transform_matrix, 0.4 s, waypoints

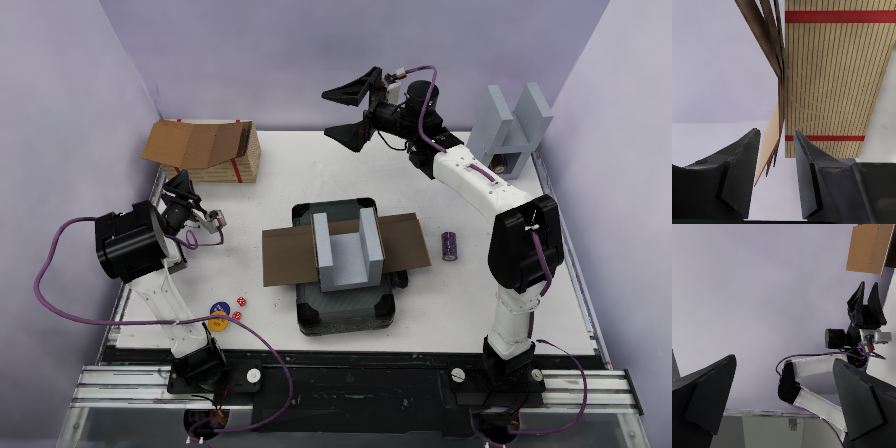R 434 46 373, 43 90 1, 0 1 -100, 91. L 457 418 138, 93 -38 0, 0 0 -100, 35. Camera -203 21 949, 54 2 -84, 0 -100 -2
right matrix: 0.901 0.003 0.435 0.434 -0.435 0.006 0.900 0.046 0.000 -1.000 0.006 0.373; gripper: 0.091
left matrix: -0.376 0.001 0.927 0.457 -0.927 0.001 -0.376 0.418 -0.002 -1.000 0.001 0.138; gripper: 0.035

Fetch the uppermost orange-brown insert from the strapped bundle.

right matrix: 0.901 0.003 0.434 0.434 -0.434 0.006 0.901 0.046 0.000 -1.000 0.006 0.373
left matrix: -0.380 -0.011 0.925 0.455 -0.925 -0.004 -0.380 0.417 0.008 -1.000 -0.009 0.134; gripper: 0.036
